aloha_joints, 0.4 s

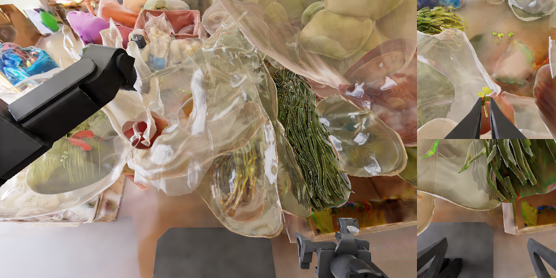R joints 51 8 -5 -123 -10 0 35, 237 -251 35, 61 0 -80, 0 -100 0, 99. L joints 42 -38 -53 96 53 29 -68, 623 211 163, 45 -13 -89, -25 -97 1, 10. Torso joints 23. Base. Camera 219 26 566, 50 0 -87, 0 -100 0
[0.740, -0.670, -0.925, 1.669, 0.922, 0.508, -1.193, 0.10, 0.894, 0.140, -0.093, -2.146, -0.168, 0.001, 0.607, 0.99, 0.023, 0.000, 0.000, 0.000]

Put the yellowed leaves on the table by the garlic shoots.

[0.821, -0.521, -1.017, 1.329, 0.935, 0.137, -0.998, 0.10, 0.894, 0.140, -0.093, -2.146, -0.168, 0.001, 0.607, 0.99, 0.023, 0.000, 0.000, 0.000]
